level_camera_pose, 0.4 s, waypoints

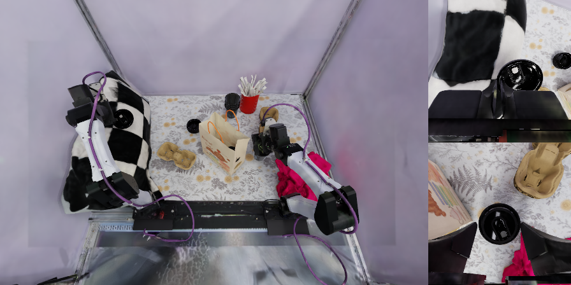R 225 832 477, -19 70 69, 96 0 27, 84. L -450 644 503, -22 71 66, 95 0 32, 8. Camera 957, -2 86 51, 100 2 0
R556708369481570569596500527084 L388661376478571566595500532008

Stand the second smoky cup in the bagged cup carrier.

R556708369481570568596500527081 L388661376478571567595500532000
